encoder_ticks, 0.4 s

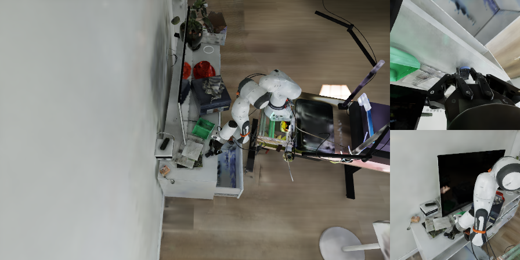R joints 49 53 -3 -128 0 211 4, 397 413 519, 33 33 -88, -71 70 0, 39. Camera 308 1256 2320, 13 -49 -87, -97 -25 0
2609,2650,2013,591,2047,4449,2089,39

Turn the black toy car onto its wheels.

2618,2643,2006,587,2044,4446,2099,0
